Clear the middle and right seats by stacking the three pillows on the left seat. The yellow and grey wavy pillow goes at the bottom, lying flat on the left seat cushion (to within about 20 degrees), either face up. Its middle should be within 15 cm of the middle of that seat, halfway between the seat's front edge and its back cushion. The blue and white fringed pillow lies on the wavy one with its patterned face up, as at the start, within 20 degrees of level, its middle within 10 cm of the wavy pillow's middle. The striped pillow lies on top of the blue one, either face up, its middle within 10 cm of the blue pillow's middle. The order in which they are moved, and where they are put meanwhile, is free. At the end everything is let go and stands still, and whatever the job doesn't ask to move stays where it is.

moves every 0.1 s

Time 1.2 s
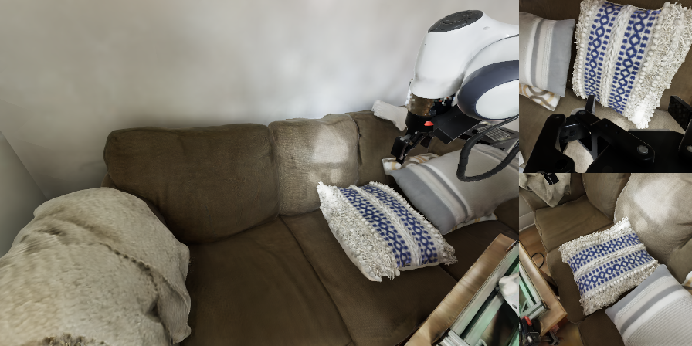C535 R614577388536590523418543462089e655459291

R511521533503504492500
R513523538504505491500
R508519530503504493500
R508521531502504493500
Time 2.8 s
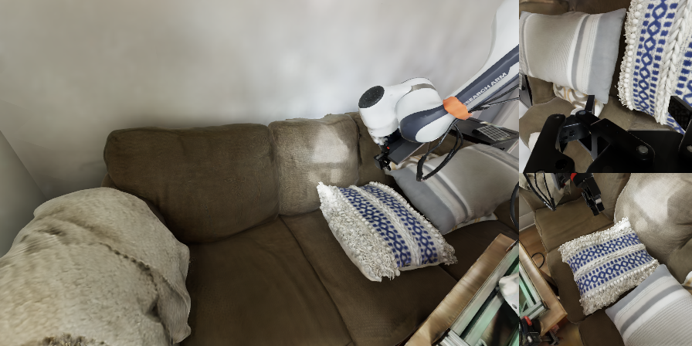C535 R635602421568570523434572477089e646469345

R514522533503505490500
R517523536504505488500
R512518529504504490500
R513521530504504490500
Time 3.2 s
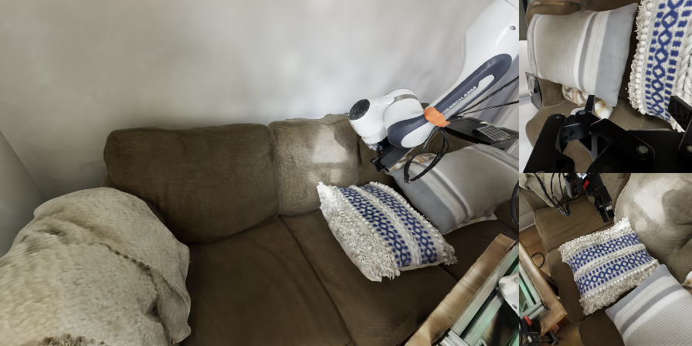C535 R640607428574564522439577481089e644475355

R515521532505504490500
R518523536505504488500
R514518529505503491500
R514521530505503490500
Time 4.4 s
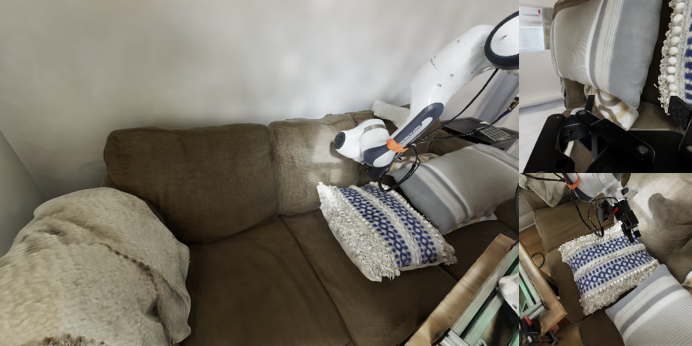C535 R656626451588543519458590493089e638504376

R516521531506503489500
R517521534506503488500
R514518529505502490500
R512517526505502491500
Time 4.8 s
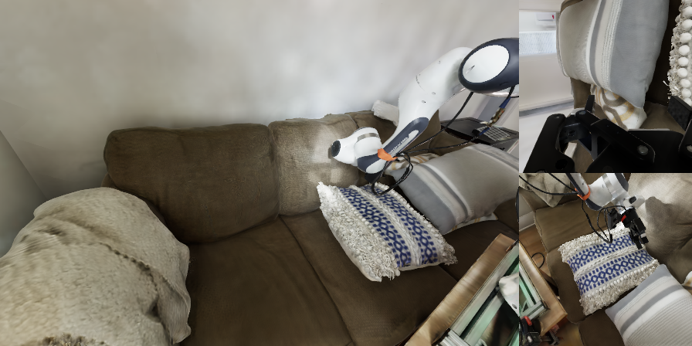C535 R662633459592534518465594498089e635517381

R510514524504501492500
R508511522504501492500
R507508520503501493500
R506506517503501493500
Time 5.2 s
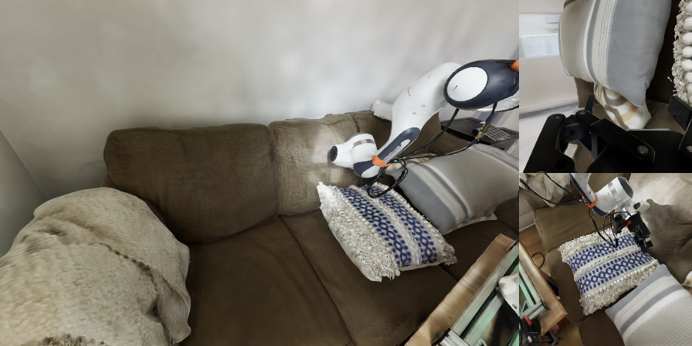C535 R665638464594530517470595502089e634526382

R505504515502500494500
R504503513501500494500
R503502512501500494500
R503502512500500494500
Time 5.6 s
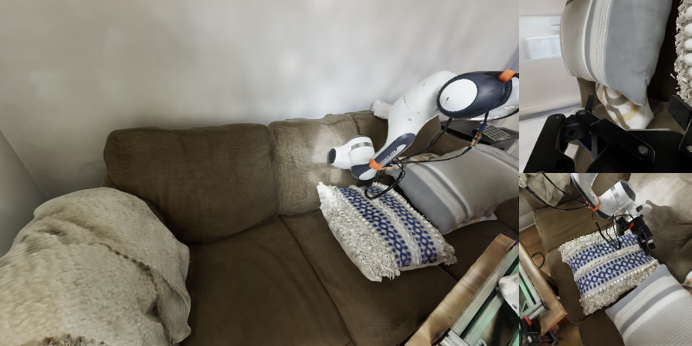C535 R667640466595527517472596505089e634532383

R503502512500500494500
R502501509500499495500
R501499507499499496500
R500497505499499496500
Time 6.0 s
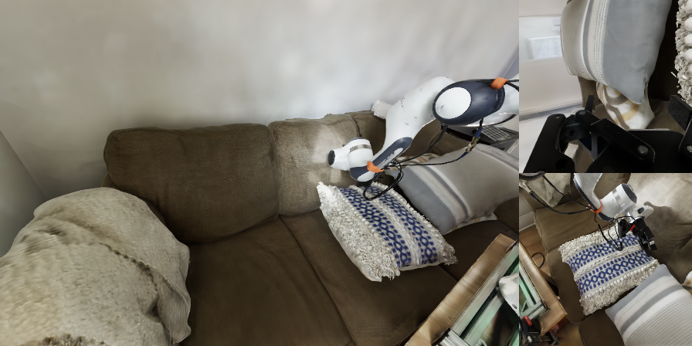C535 R668641468595525517474596505089e634536383

R500495504499499496500
R500495504499499496500
R500495503499499497500
R499496502
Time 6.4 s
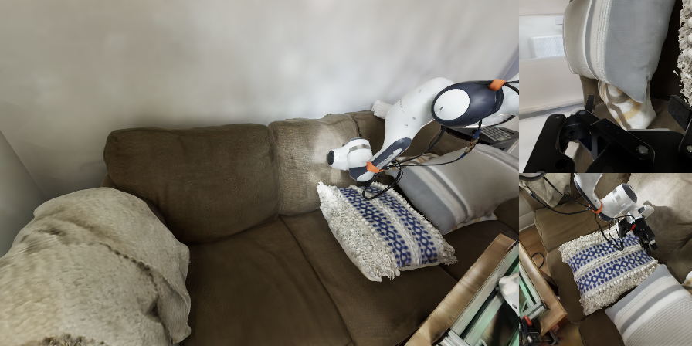C535 R668641469596524517475597505089e633536383

R499498501
hold
hold
hold
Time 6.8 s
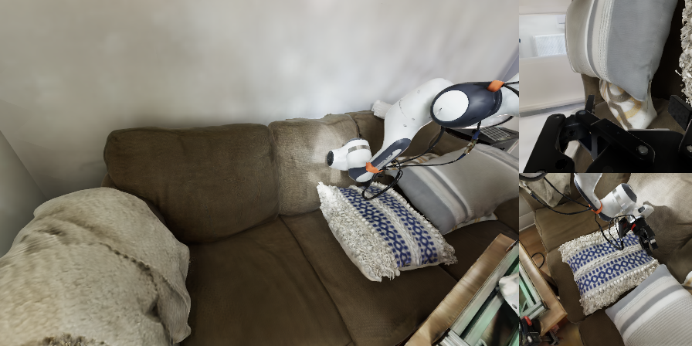C535 R668640469596523517476597504089e633537383

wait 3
R514505503
R528511505
R532513506
R537519507
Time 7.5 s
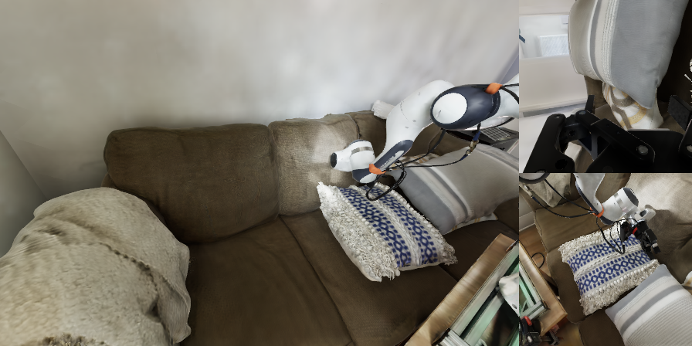C535 R673640469596520517479598504089e634538383

R537521508
R534520509500500503500
R523517507501500503500
R518515507501499503500
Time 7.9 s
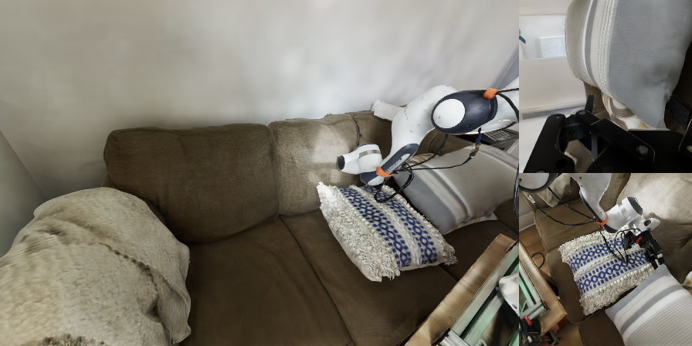C535 R684644471597519516480598504089e638541384

R514514506501499504500
R516513505501499504500
R519513505501500503500
R521513505501500503500
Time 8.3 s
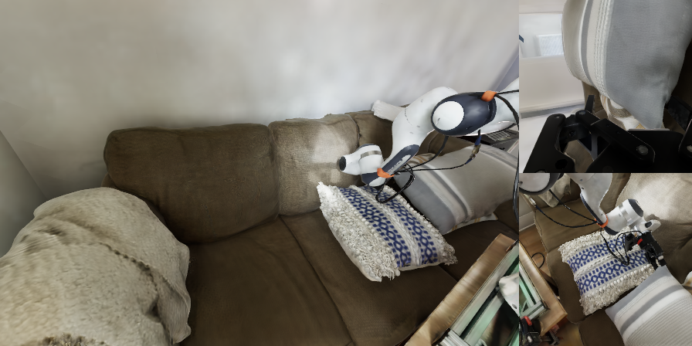C535 R685646472596520517479598504089e639542385

R521513504501500503500
R518512504500500503500
R513512504501500504500
R510511504501499504500
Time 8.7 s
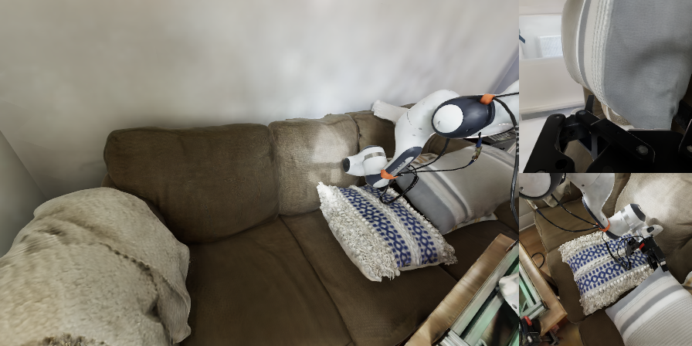C535 R691647472597519517480598504089e641544385

R506510504501499504500
R505509503500499504500
R505509503501500504500
R505508503501500504500
R505508503501500504500
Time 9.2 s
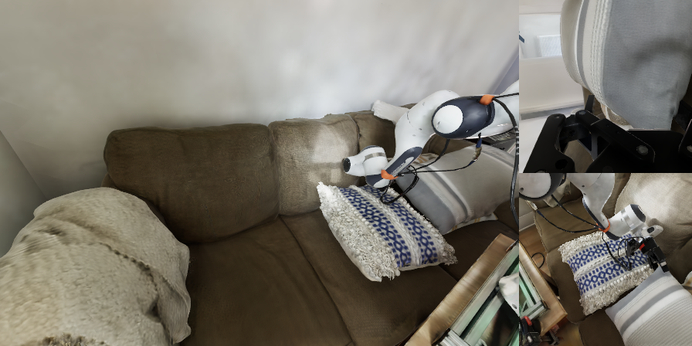C535 R691648473597519517480598504089e641544385

R505508503500500504500
R504507502500500503500
R502505501
R499503500
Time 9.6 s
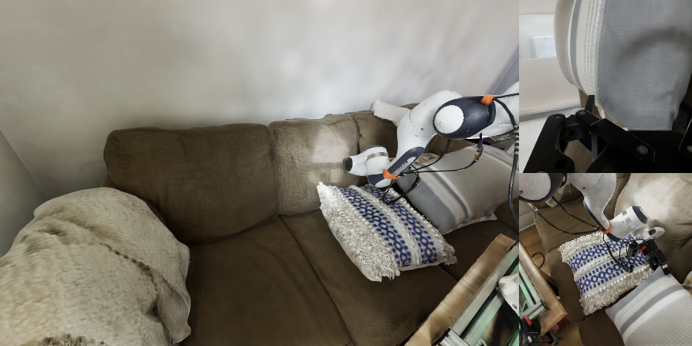C535 R693650473596522517477597504089e643544385

R497501500
R497500499
R497499499
R497499499
R498499499
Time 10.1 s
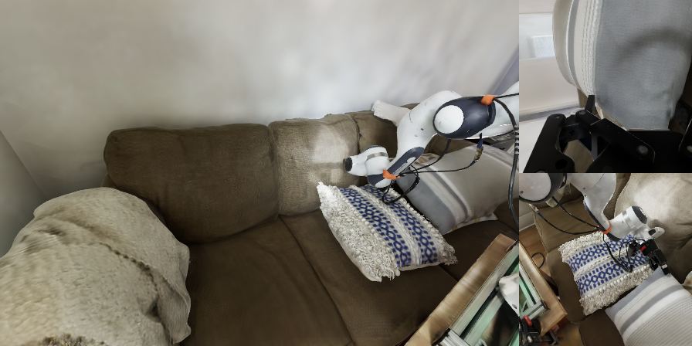C535 R693650473596523517476597504089e643544385

R499498499
R500498499
R500498499
R500498499500500499460
R500498499500500499460
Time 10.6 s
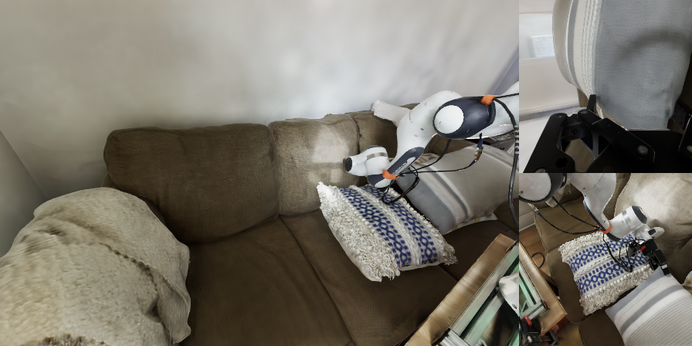C535 R692650473596523517476597504081e643544385

R500498499500500499460
R501498499500500499460
R502499499500500500460
R503499499501500500460
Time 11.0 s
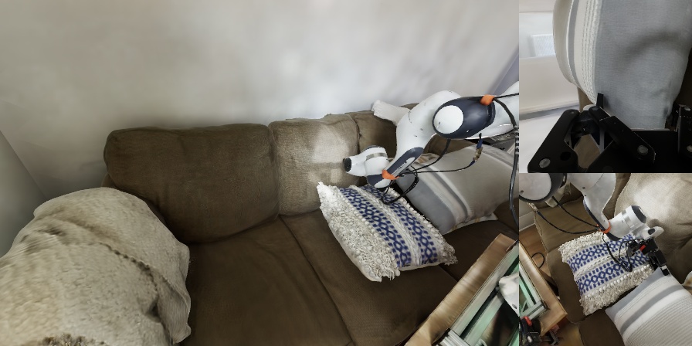C535 R692650473596523518476597504069e643544385

R503498499501501500460
R503498499501501500460
R503498499501501500460
R503498499
R503498499
R503498499
R503499499
R503498499
R503498499
R503499499
R503499499
R503499499
R503499499
R503499499
R503499499
R503487499
R503475499
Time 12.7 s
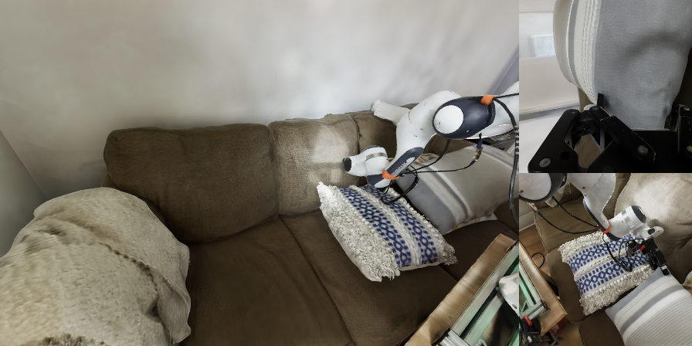C535 R692650473596523518476597504068e643543385

R504456500
R505439500
R506424498
R508416494
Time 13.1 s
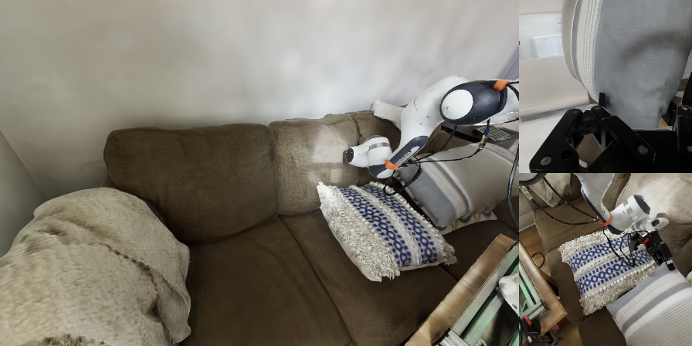C535 R691639476596523518476597507065e642535385

R511413490497500499460
R514414487495500499460
R517416486495500499460
R520418485495500499460
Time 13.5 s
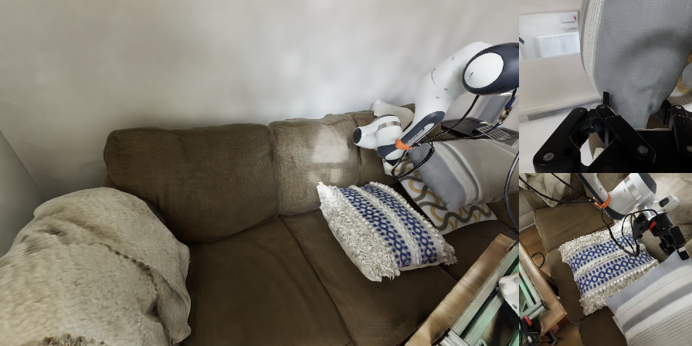C535 R693615478596522518476597508056e643515382

R522419485495500499460
R524421485495500500460
R523421485495501500460
R521422484496501500460
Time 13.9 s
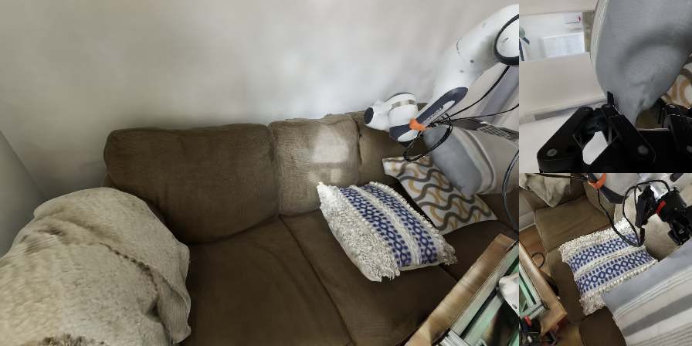C535 R698588477596521517477597509045e645498375

R513424481497503501460
R504424479497504501460
R489424475498505502460
R476423473499506501462
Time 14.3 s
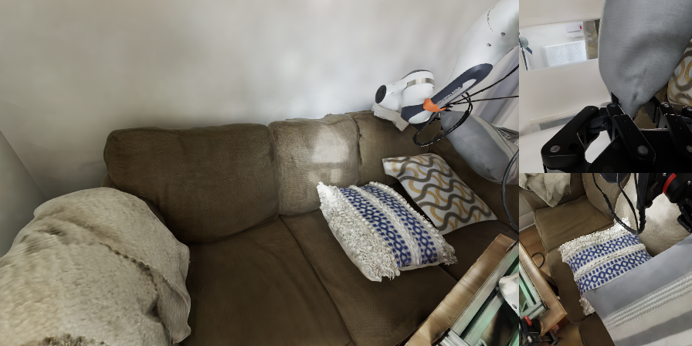C535 R701569473596523512475596513036e647486367

R461429468499506503464
R450434463499506504464
R460450470498504502465
R467461475497502501490
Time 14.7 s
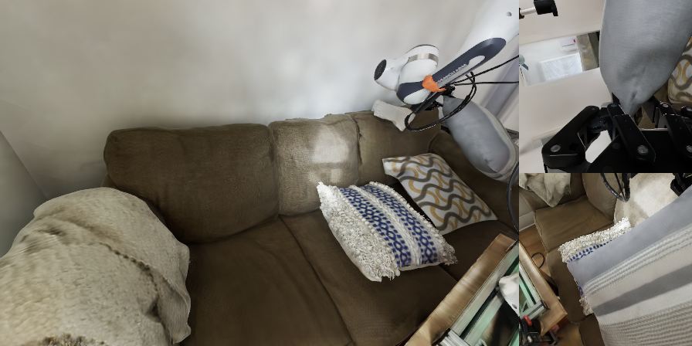C535 R689555465595530507469593518035e646478358

R477470481496501500490
R482474483496501500490
R483475485496501500490
R483475487496500499490
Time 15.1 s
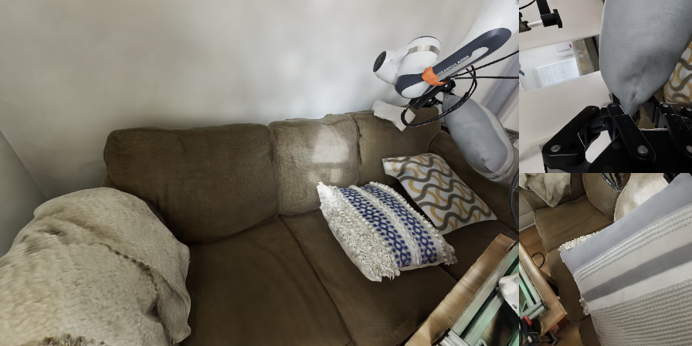C535 R685552461594533505466592520035e646475355

R484475489496500499490
R485476489496499498490
R486476490496499498490
R487477490496499498490
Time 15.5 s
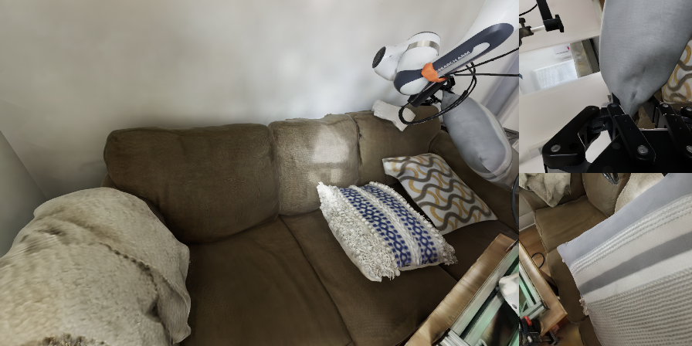C535 R683551460594535504465591521035e645474354

R487477490496500499490
R489478491496499498490
R491479492496499498490
R492481494496499497467
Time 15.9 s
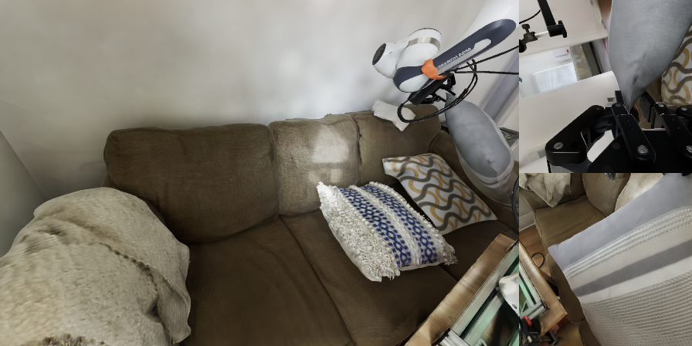C535 R681549458593536502465591521027e645473352

R492483498496497497473
R494482499496497497473
R495482499496498497473
R495482499497498497490
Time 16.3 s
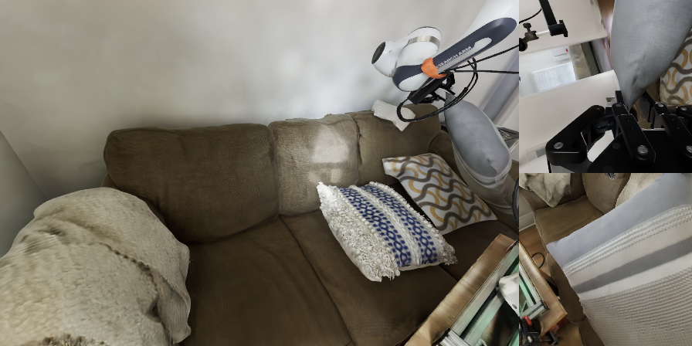C535 R680548457593536503464591519027e645473352

R497485499498498497490
R498491501
R500497501
hold
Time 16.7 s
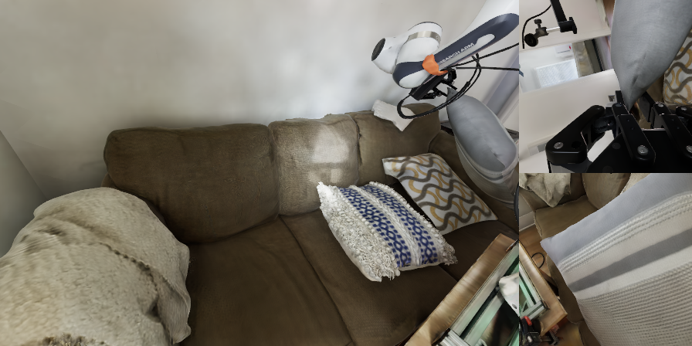C535 R679544457594534504466592517027e645472350

R501503500
R501503500
R501502501
R501502501
R500501501
R500501501
R485486491502504505490
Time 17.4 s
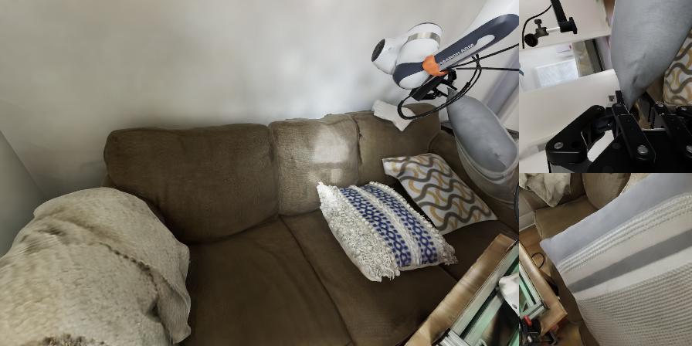C535 R679545457594534504466593517027e645472350

R471470481504508509490
R457455470506513513490
R449446464508515516490
R451442461510516518490
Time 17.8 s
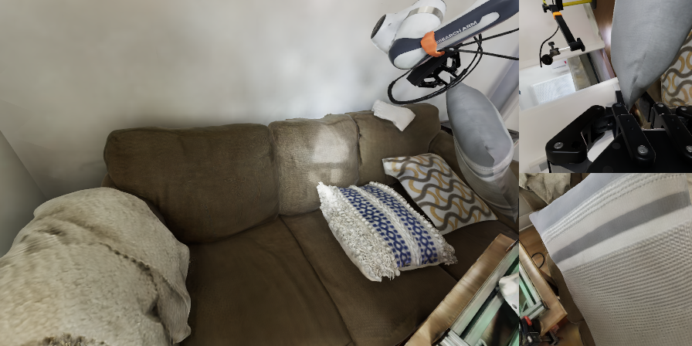C535 R671535451591540497462589524027e644470347

R457442460511518518490
R468444459513520517490
R475446459513521516490
R480448461514522515490
